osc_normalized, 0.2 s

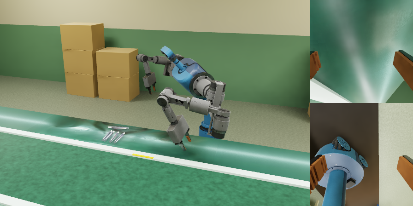R 336 -494 52, -22 -2 -98, -63 -76 16, 68. L 347 486 54, -47 2 -88, -61 -73 30, 68. Base. Camera 817 1852 818, -20 -92 -34, -98 21 0

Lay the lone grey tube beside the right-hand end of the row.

[0.000, 0.000, 0.000, 0.000, 0.000, 0.000, -1.00, 0.000, 0.000, 0.000, 0.000, 0.000, 0.000, -1.00, 0.058, -0.023, -0.015]
